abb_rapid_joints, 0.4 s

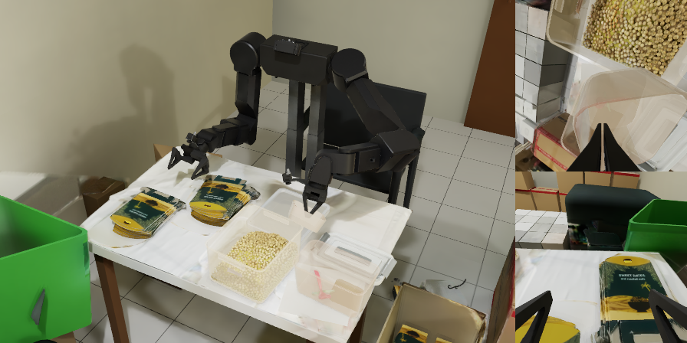R joints 2 5 -1 -113 0 -1 40, 446 -235 179, 95 -6 -30, -3 -100 9, 99. L joints 59 -45 -47 79 50 -50 -77, 536 289 249, 38 -8 -92, -89 -30 -34, 2. Camera 1718 748 1263, -73 -39 -56, -47 88 0
T_ROB_R: MoveAbsJ [1.5,5.4,-0.7,-113.4,0.1,-1.3,39.6], vmax, fine, tool0;
T_ROB_R: g_MoveTo 99.0;
T_ROB_L: MoveAbsJ [59.1,-44.7,-46.6,79.1,50.2,-50.4,-77.1], vmax, fine, tool0;
T_ROB_L: g_MoveTo 2.1;

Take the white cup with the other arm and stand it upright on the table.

T_ROB_R: MoveAbsJ [6.1,1.4,4.8,-115.9,12.2,-4.5,31.8], vmax, fine, tool0;
T_ROB_L: MoveAbsJ [59.7,-42.8,-50.6,85.3,59.3,-34.4,-79.5], vmax, fine, tool0;
T_ROB_L: g_MoveTo 0.0;
